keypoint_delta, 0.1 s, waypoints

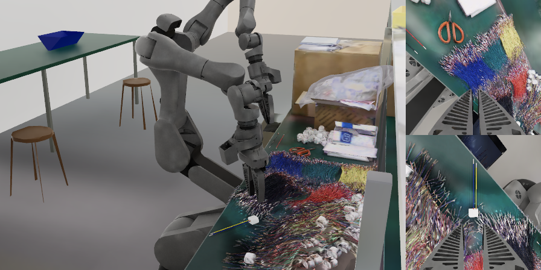R 165 689 1342, 15 98 9, -43 -2 90, 42. L 272 614 1857, 22 89 -39, 42 -45 -79, 11. Base. Camera 797, 0 34 94, 100 0 0

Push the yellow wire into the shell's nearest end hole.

R500497499498502495495501503 L500500500503498496499502503 B500500500
